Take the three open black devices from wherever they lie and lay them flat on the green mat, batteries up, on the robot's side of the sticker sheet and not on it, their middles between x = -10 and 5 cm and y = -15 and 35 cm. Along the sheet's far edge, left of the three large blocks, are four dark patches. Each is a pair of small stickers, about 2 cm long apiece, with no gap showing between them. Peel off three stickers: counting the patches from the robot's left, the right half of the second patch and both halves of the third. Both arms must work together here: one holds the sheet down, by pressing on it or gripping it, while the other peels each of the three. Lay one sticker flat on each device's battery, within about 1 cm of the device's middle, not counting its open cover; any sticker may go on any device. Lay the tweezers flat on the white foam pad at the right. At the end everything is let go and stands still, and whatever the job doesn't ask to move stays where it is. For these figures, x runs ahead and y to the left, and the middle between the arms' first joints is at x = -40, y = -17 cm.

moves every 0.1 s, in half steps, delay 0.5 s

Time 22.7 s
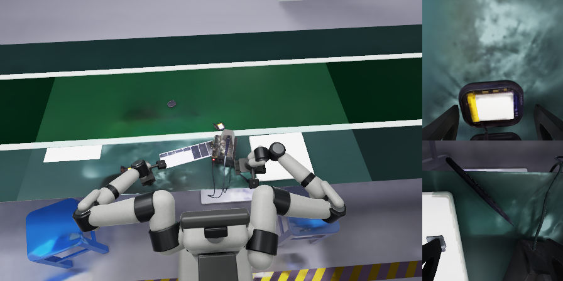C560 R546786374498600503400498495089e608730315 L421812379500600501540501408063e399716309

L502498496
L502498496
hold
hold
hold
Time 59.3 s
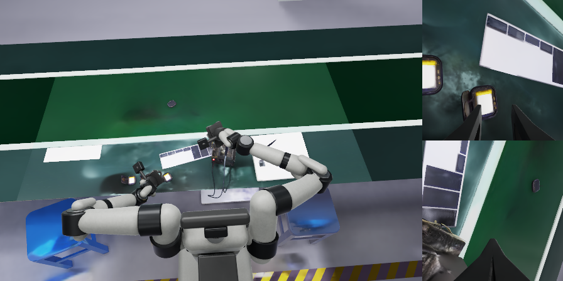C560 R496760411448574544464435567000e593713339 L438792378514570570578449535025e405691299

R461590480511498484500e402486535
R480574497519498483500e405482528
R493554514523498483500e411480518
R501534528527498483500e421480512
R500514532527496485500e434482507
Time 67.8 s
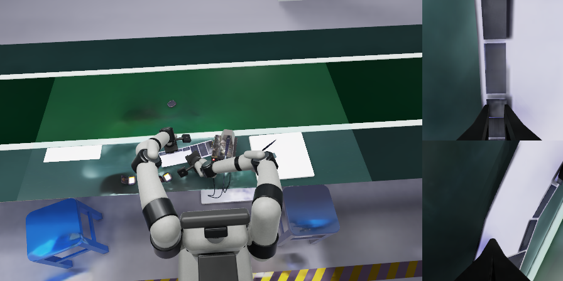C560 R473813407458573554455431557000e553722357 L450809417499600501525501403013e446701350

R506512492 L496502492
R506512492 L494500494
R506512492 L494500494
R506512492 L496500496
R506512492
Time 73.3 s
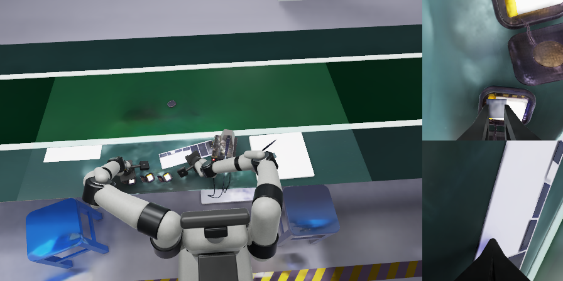C560 R473813407458573554455431557000e553722357 L400810380499600501526501403013e414693323

R506512492 L490512490
R506512492 L492512490498500502514
R506512492 L492512492498500502512
R506512492 L494512490498500500509
R506512492 L497512484
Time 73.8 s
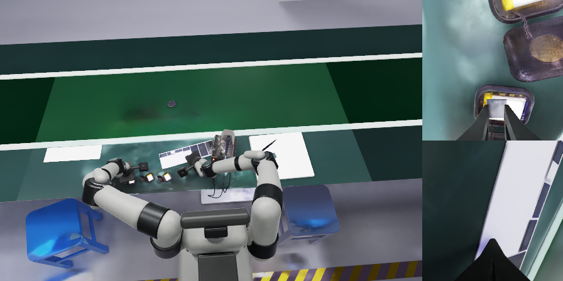C560 R473813407458573554455431557000e553722357 L399811379500600501525501403013e413693322

R506512492 L497510484
R506512492 L495510484
R506512492 L497494484
R506512492 L495478484
R506512492 L495438486
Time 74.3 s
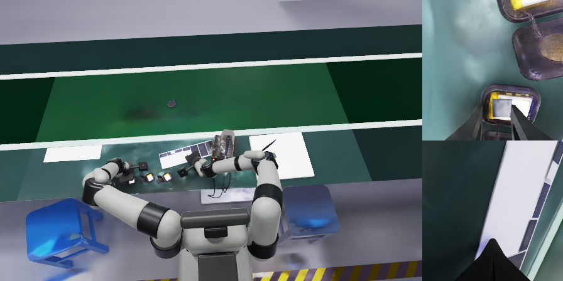C560 R473813407458573554455431557000e553722357 L399811380500600503525503403024e413693322

R506512492 L494404496
R506512492 L494428506
R506512492 L492472502
R506512492 L499506486
R506512492 L501506486
R506512492 L501504488
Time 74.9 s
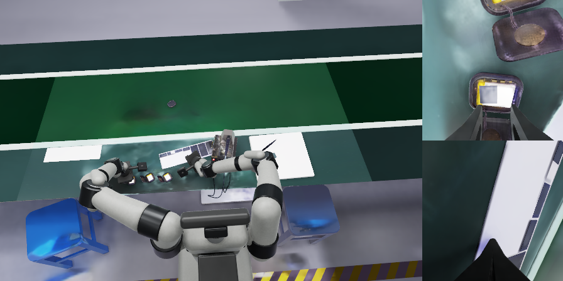C560 R473813407458573554455431557000e553722357 L399805377501600501525500403024e413690319

R506512492 L500502492
R506512492 L500502496
R506512492
R506512492
R506512492
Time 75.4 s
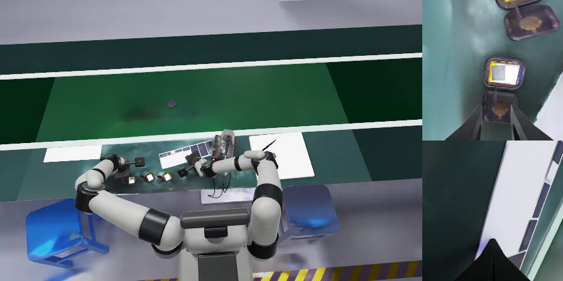C560 R473813407458573554455431557000e553722357 L398798379500600502525502403024e413685316

R506512492 L523504515
R506512492 L548508534
R506512492 L570510547
R506512492 L577508556
R506512492 L570508553
R506512492 L568510549
R506512492 L570510549
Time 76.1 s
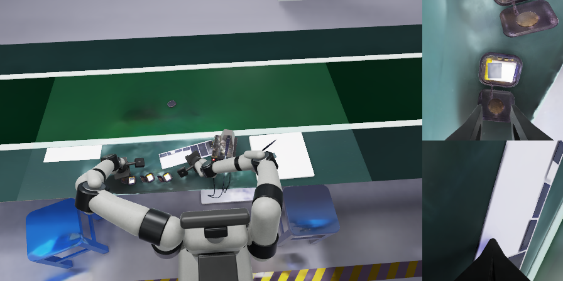C560 R473813407458573554455431557000e553722357 L398799378498600500527501404024e414685317

R506512492 L568508553
R506512492 L563508555
R506512492 L566508553
R506512492 L568508553
R506512492 L568508551
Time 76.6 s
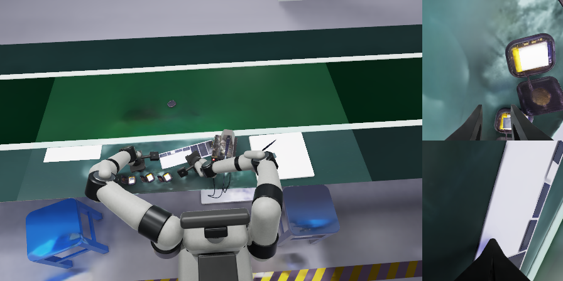C560 R473813407458573554455431557000e553722357 L415801388500600499525499403024e418688326

R506512492 L570510549
R506512492 L570510547
R506512492 L570510545
R506512492 L572510545
R506512492 L566510543
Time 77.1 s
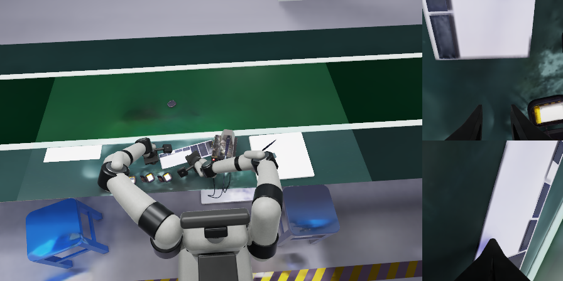C560 R473813407458573554455431557000e553722357 L429804400499600500525500403024e425693335

R506512492 L560510535
R506512492 L545506526
R506512492 L535508524
R506512492 L529508521
R506512492 L527508517
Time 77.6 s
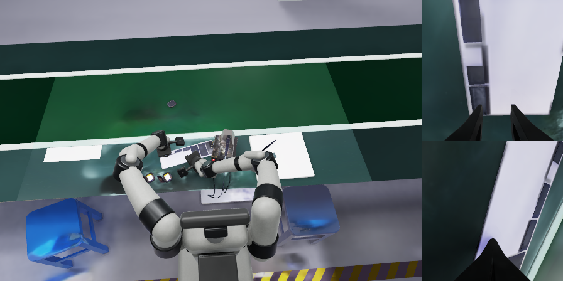C560 R473813407458573554455431557000e553722357 L444806411499600501526501403024e433698344

R506512492 L525506513
R506512492 L519504513
R506512492 L514502511
R506512492 L510504506
R506512492 L508506506
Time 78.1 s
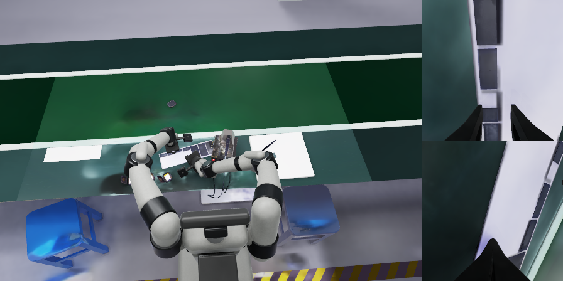C560 R473813407458573554455431557000e553722357 L452808416500600500526500403024e440703348

R506512492 L508508506
R506512492 L510508506
R506512492 L510506506
R506512492 L510502508
R506512492 L508498508
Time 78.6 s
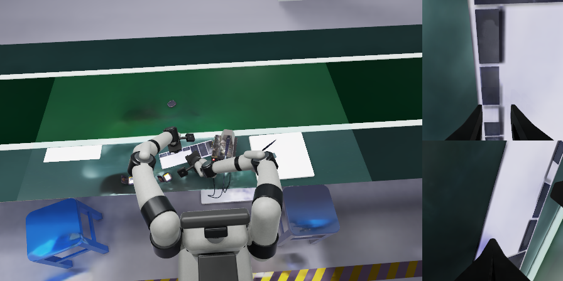C560 R473813407458573554455431557000e553722357 L455810417500600500526500403024e442705349

R506512492 L508496508
R506512492 L506496508
R506512492 L506496508
R506512492 L506498506
R506512492 L504498504
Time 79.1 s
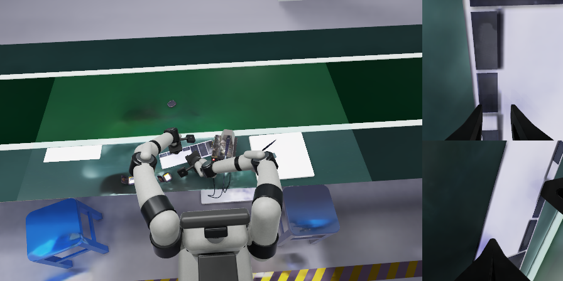C560 R473813407458573554455431557000e553722357 L455812417500600499526500403024e442706350

R506512492 L502500504
R506512492
R506512492
R506512492
R506512492
R506512492 L500504502
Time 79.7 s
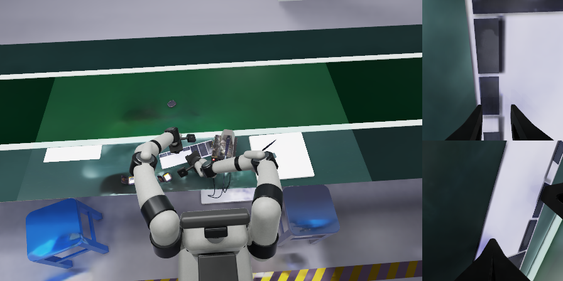C560 R473813407458573554455431557000e553722357 L456811418500600500526500403024e443706350

R506512492 L498508506500496500500
R506512492 L498510504
R506512492 L500510500
R506512492 L500510498
R506512492 L500510500
R506512492 L500508500500500502496
R506512492 L500508496
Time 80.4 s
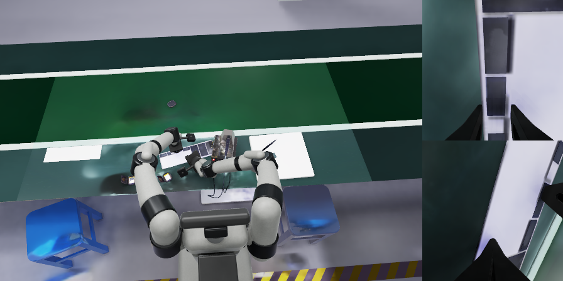C560 R473813407458573554455431557000e553722357 L455812419500600501527501404024e443707350

R506512492 L500508496500502500492
R506512492 L500510496500500500495
R506512492 L498510494498500500494
R506512492 L498510494
R506512492 L498510494498500500493
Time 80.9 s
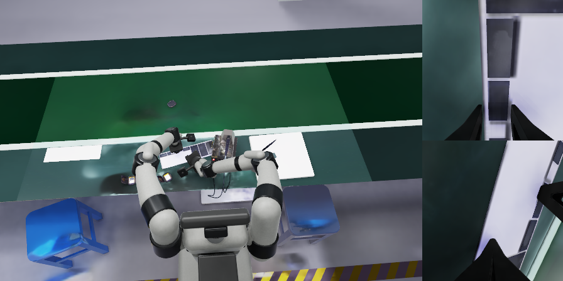C560 R473813407458573554455431557000e553722357 L455813419500600501528501404023e444708351

R506512492 L498510494498500500493
R506512492 L498510494500500500495
R506512492 L498510494
R506512492 L498510494
R506512492 L496510496
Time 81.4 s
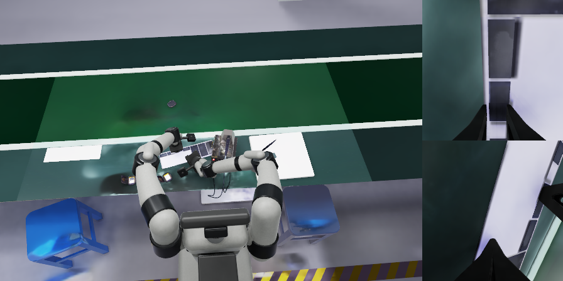C560 R473813407458573554455431557000e553722357 L456813419499600501528501404016e444708351

R506512492 L496494494
R506512492 L498480492
R506512492 L500456494
R506512492 L502442494
R506512492 L500438494
R506512492 L492438494
